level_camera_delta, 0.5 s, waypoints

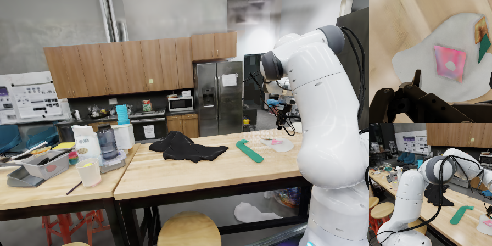R 587 329 932, -17 98 9, 41 -2 91, 88. Camera 451, -2 25 97, 100 9 0

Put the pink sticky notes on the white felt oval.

R490469481499501500500
